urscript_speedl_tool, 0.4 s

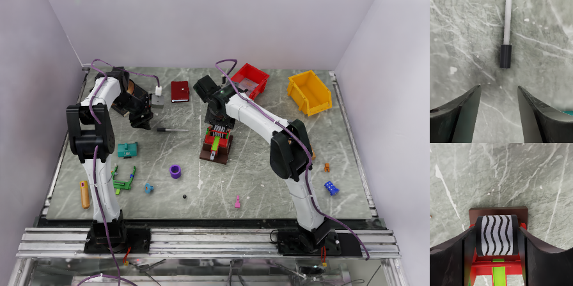R 51 861 608, 13 85 51, 97 0 -25, 53. L -220 897 635, 62 78 5, 5 3 -100, 48. Camera 953, 3 85 52, 100 -3 0

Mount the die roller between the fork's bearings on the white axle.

speedl(in_tool([0.000, 0.000, 0.000, 0.00, 0.00, 0.00]), a=5) # right
rq_move(222) # right
speedl(in_tool([-0.004, -0.001, 0.021, 0.00, 0.01, 0.00]), a=5) # left
rq_move(120) # left
